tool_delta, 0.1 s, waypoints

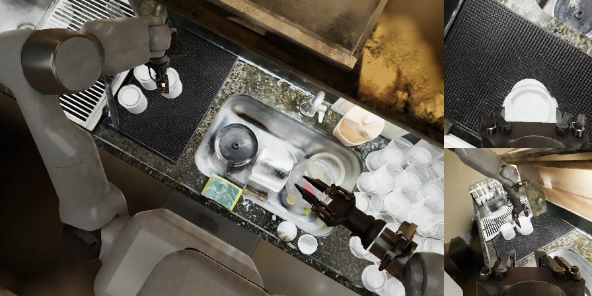R 194 738 34, -68 43 60, 73 31 61, 33. L -185 994 389, 0 100 -1, 2 -1 -100, 79. Camera 1103, 0 99 16, 100 0 0

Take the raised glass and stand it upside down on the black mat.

R459521496495488498501 L500500500501500500459
